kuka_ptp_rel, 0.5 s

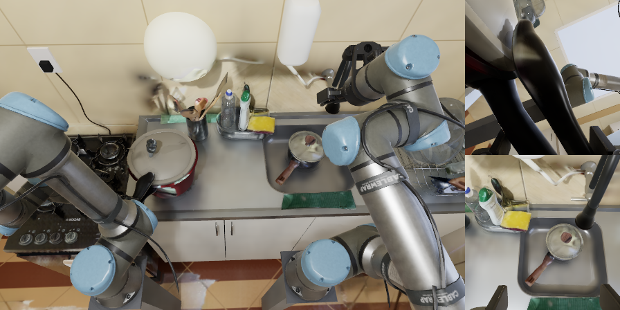R joints -72 -54 -110 -78 84 15, 374 -358 634, 49 2 -87, 3 -100 -1, 88. L joints -30 -108 -136 -110 67 110, 239 248 303, -12 -99 -7, -39 -2 92, 77. Camera -162 -42 1219, 54 -3 -84, -3 -100 1

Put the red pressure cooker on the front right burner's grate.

L: PTP_REL {A1 0.55, A2 0.64, A3 1.20, A4 -1.87, A5 0.74, A6 0.14}
L: GRIP(36.4)
